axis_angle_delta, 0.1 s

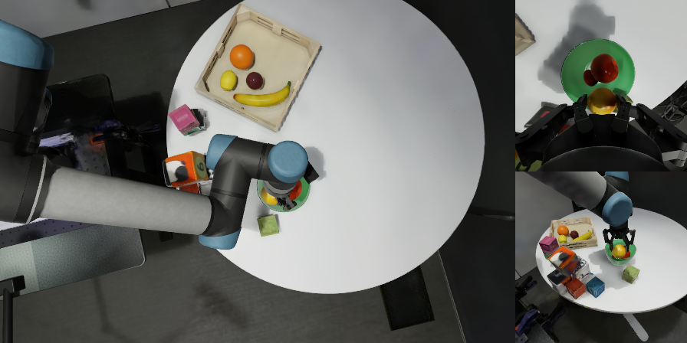R 613 -195 109, -9 -17 -98, 35 -93 13, 57. Camera 562 -201 990, 2 8 -100, 97 -22 0

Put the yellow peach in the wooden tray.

position: 0.2 -0.1 3.1; rotation: -0.46 -0.89 -0.04 0.5; gripper: 1.7
